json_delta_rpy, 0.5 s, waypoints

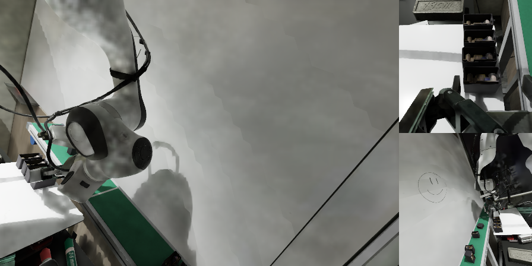R 345 18 103, -4 73 -68, 100 1 -6, 77. Camera 92 -425 511, 91 34 -23, 41 -79 45

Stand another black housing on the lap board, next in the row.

{"arm": {"position": {"x": 25.6, "y": 24.9, "z": 51.9}, "rotation": {"roll": -35.8, "pitch": 3.4, "yaw": -3.0}}}
